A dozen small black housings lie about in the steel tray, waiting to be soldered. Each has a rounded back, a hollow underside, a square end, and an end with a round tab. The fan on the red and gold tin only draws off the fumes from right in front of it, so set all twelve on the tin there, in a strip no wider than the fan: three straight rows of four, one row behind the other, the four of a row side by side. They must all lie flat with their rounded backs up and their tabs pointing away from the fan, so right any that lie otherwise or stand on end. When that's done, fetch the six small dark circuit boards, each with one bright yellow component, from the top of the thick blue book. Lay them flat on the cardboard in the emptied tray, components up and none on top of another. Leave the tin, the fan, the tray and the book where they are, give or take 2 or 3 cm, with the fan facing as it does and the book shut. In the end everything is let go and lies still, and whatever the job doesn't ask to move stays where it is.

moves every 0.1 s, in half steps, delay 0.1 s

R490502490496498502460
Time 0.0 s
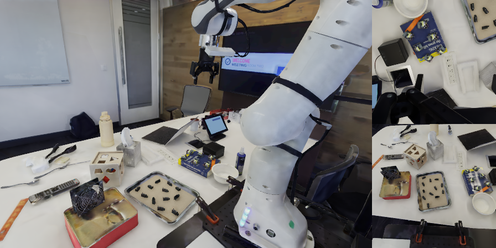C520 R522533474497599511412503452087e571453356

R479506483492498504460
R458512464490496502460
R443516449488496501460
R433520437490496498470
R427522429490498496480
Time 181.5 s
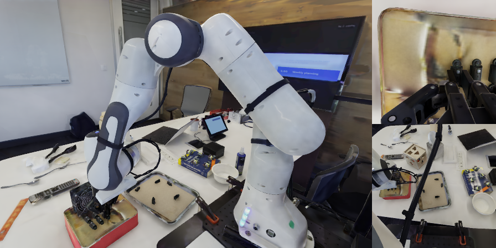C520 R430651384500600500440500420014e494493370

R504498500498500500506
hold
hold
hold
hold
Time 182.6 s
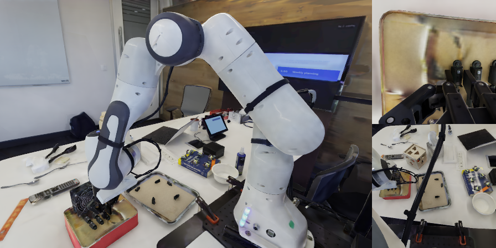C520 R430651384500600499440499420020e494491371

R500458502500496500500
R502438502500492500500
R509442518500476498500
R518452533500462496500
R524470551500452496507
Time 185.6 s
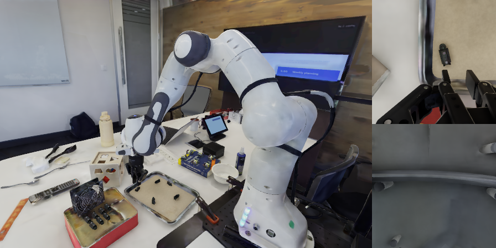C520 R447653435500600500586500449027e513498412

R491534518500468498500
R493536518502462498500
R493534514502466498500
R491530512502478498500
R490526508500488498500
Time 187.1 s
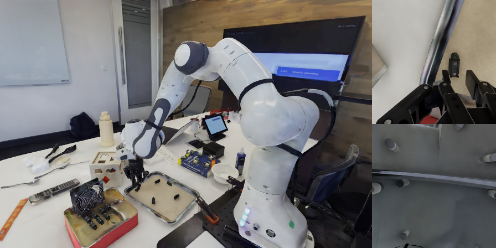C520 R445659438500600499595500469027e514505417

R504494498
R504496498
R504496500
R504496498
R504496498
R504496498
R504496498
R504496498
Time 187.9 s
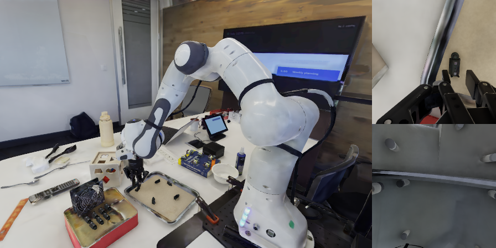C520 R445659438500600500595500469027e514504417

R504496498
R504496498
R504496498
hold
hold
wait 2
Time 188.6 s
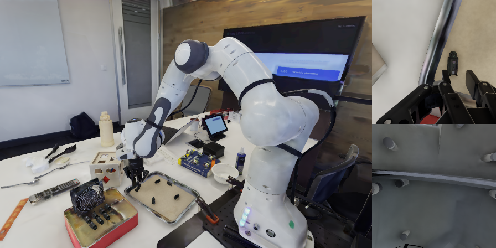C520 R446658438500600500595500469027e514504416

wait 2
R496512504
R494520506
R494522506
R494528506
R492534506
R492534508
R488532511
R486532511
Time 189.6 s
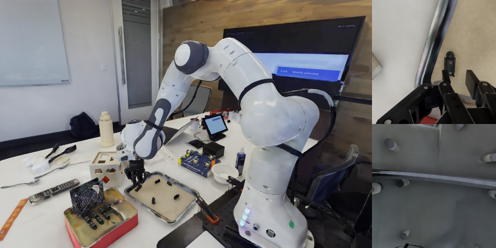C520 R447660437501600499595499469027e514505417

R484530511
R486530511
R486530511
R486528509
R484526509
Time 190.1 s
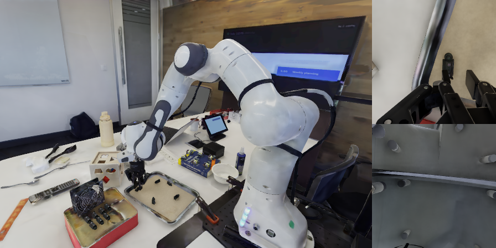C520 R448662437502600498595498469027e513506417

R484526509
R482524511
R482524511
R482524511
R482524511
R484524509
R488522505
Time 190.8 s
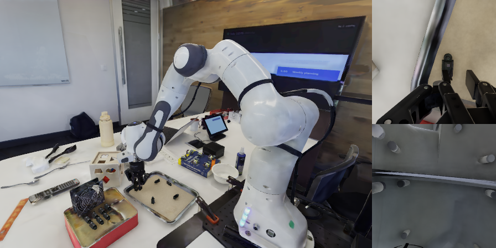C520 R447662438501600499595499469027e513506417

R492522502
R496522500
R498522500
R500522498
R500522498
R500508498
R500496498
R500482498
R500470498
R500470498
R502472498
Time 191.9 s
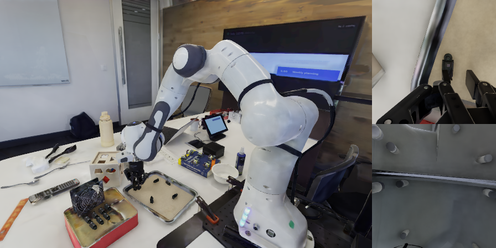C520 R446662439500600500595500469027e513507417

R502474496
R504474494
R504476494
R504476494
R506478494
R508482492
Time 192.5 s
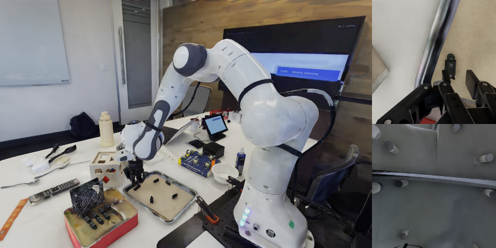C520 R444660439499600501595501469027e513505416

R510488492
R510494494
R506500496
R502502498
hold
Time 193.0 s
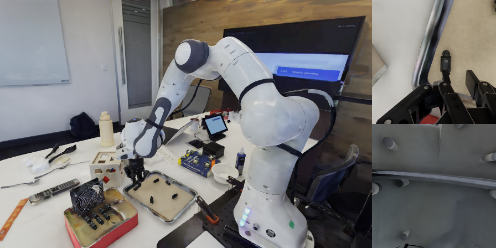C520 R446658438500600500595500469027e514503416

R496502500
R496502500
R496502502
R498502502
R498504502
R498504502
R498504502
R498502502
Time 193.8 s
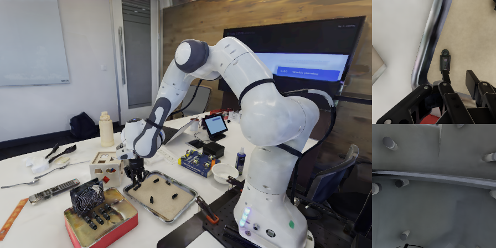C520 R446658438500600500595500468027e514503416

R498504502
R498502502
R498502502
R498502502
R498498502502506500500
R498494502502512500500
R498494504502528500500
R496492504502542500500
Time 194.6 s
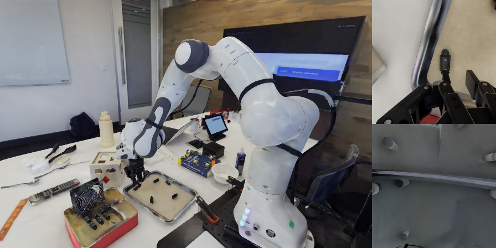C520 R446658438500600499594499465027e514503416

R496492506502552498518
R498492508504554498518
R498492510504556498514
R501492512506558500505
R501492512506558500500
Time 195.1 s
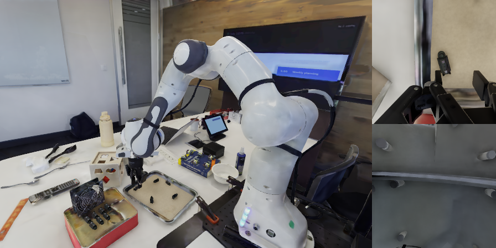C520 R446658438501600497578497438045e512503415

R499492514506558500500
R499492512506558500500
R499492512506558502500
R499492514506558502500
R499494514506558502500
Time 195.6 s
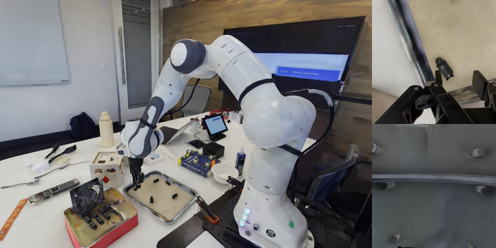C520 R446658439501600497553497415045e510503412

R501494512506558502500
R501494512506558500500
R501494512506558500500
R501494512506558500500
R499494512506558502500
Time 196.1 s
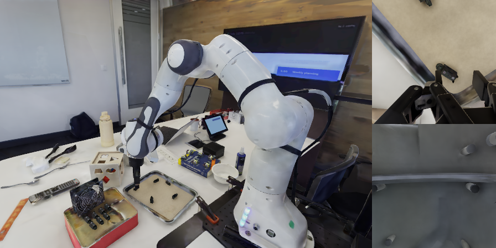C520 R446659439501600497521497402045e508503410

R499494512506560502500
R501494512506560500500
R502494510506558500500
R502494510506558500500
R500494510506558500500
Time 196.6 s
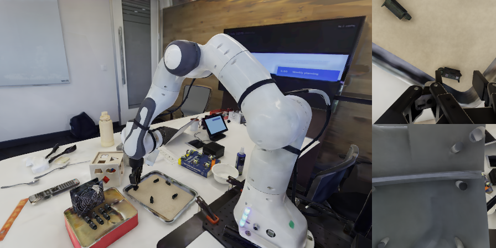C520 R445659440501600497487497401045e505503407

R502494510506544500500
R502494510506528502500
R503492512506516502500
R505492512506510502500
R505494512506508500500
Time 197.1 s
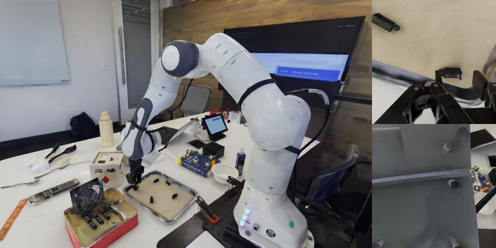C520 R445659440500600497472498404045e504503405

R504494510504506500500
R504494506
R504494502
R504494500
R504496498
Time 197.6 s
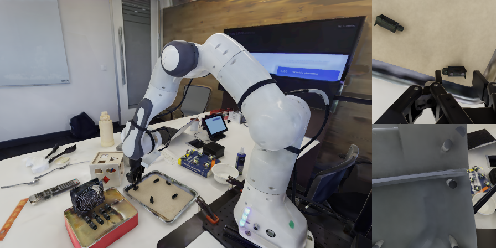C520 R445659441500600499469499405045e504503405

R504498498
R504500498
hold
hold
hold
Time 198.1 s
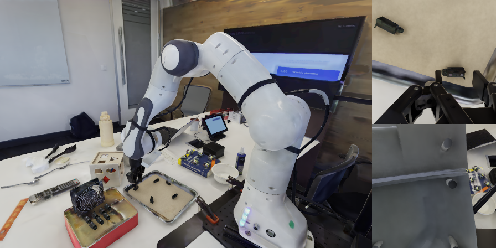C520 R445658441501600499469499405045e504502405

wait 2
R496510504
R494518504
R494520506
R492526504
R492532504
R490532506
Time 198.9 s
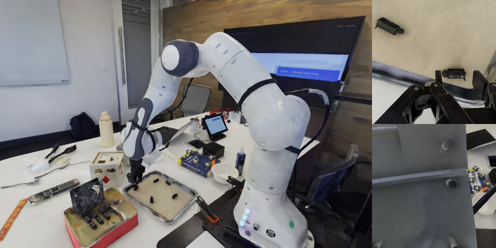C520 R446659441501600499469499405045e503502405

R490532506
R488530509
R488530509
R488528509
R488528507
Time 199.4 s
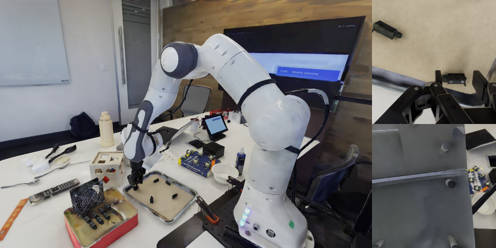C520 R447661440501600499469499405045e503504405

R488526507
R488526507
R488524509
R486522509
R486520509
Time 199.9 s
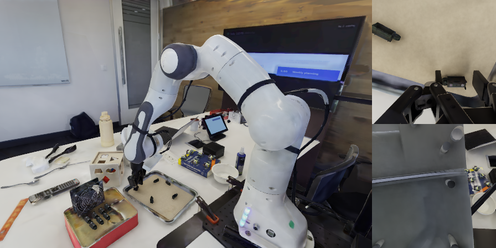C520 R447662440501600499469499405045e503505405

R486520509
R486520509
R488518509
R490514504
R494508502
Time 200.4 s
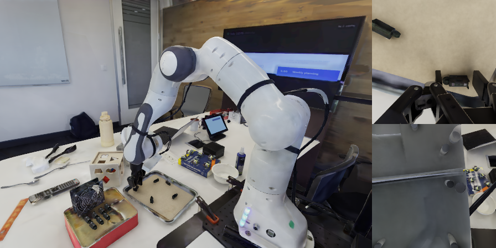C520 R446665441501600499469499405045e502507406

hold
hold
R500496498
R502496498
R502496498
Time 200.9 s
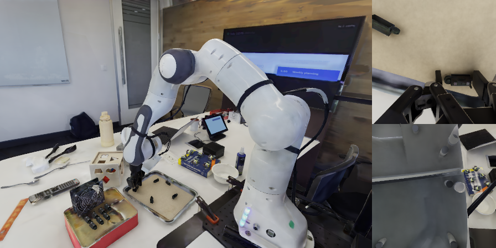C520 R445665441500600499469500405045e502508406

R502496498
R502496498
R502496498
R502496498
R502496498
R504496498
R504496498
R504496498
R504496498
R504496498
R504496498
R504498498
R504498496
R504498498
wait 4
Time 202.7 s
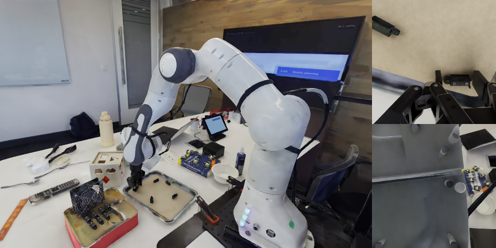C520 R445665441500600499469499405045e502507406

hold
R500502500500500500460
R500502500500500500460
R500502500500500500460
R500502500500500500466
R500502500500500500466
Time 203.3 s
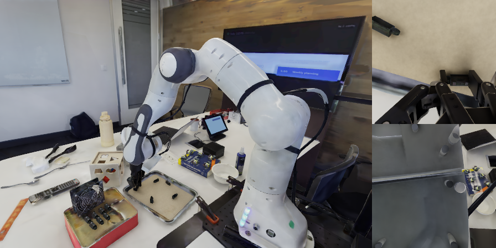C520 R445665441500600499469499405033e502507406

R500502500500500500466
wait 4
R500492500
R500482500
R506476498500514500490
R514472493500528500490
R520474491500542500490
R524480491500548500490
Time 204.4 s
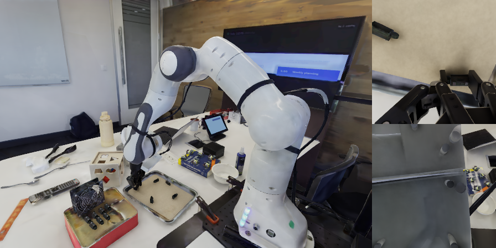C520 R447663441501600499459499409033e502506405

R522486491502552500490
R518492493502554502490
R512500495504546502490
R506504498504536502490
R502508502504524504490
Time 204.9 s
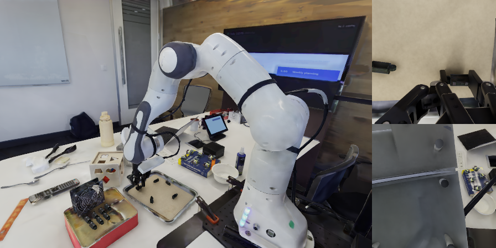C520 R450662439502600498434499424033e502503403

R498510504504514504490
R496510506504508504490
R496512508504504504490
R494512508
R494512508
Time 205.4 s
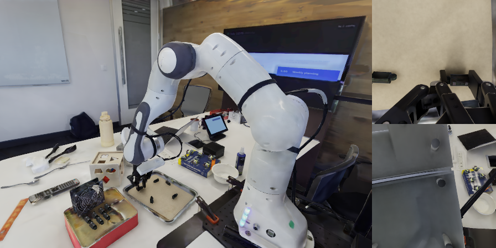C520 R451663438501600498431499428033e501503402

R494510508
R494510508
R494508506
R496506504
R496504502
R496500502
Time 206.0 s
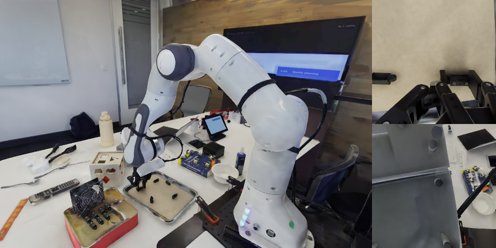C520 R450664439500600500430500429033e500504402

R496500504
R498500504
R498500504
hold
hold
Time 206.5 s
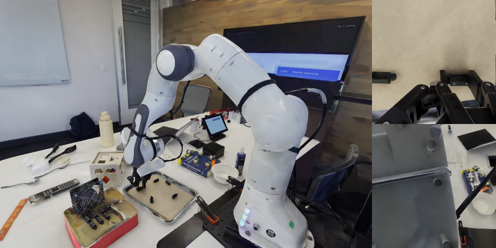C520 R450664439500600500430500428033e500505402

hold
hold
hold
hold
R500500498498500500517
R500500498498500500517
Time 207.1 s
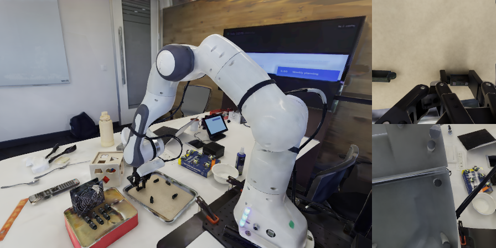C520 R450664439500600500430500428033e500505402

R500500498498500500517
R500498498498500500510
hold
hold
R500500496
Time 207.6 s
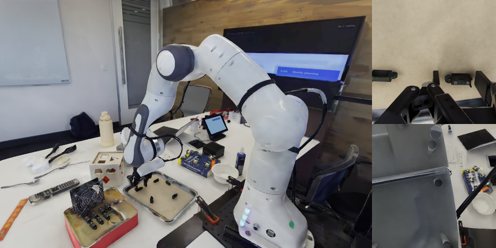C520 R450664440500600500430500428050e500505402

R500500496
hold
hold
hold
R500488500
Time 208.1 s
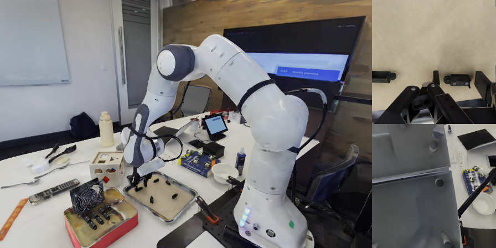C520 R450664439499600499430499428050e501504402

R500480500
R500468500500492498500
R500458500500484498500
R502460498500470498500
R504468498502460500500
R508476498502452500483
R512482495502448498483
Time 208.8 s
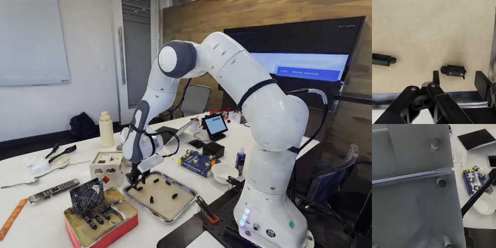C520 R448660440499600499444499417047e502502403

R514484495500446498487
R512484493500446498500
R510484494500446500500
R508484496502446500500
R508484496502446498500
